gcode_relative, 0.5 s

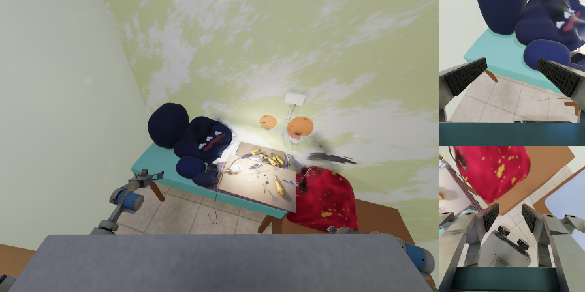R 219 -562 176, 22 -31 -93, -83 -56 0, 47. L 570 402 223, 75 1 -67, 1 -100 0, 93. Base. Camera 51 -1 1011, 69 0 -73, 0 -100 -1

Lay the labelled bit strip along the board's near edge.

T1 G91 G1 X0.0 Y0.0 Z0.0 A0.0 B0.0 C0.0 S47.7
M100 (base) 24.2 6.3 1.2
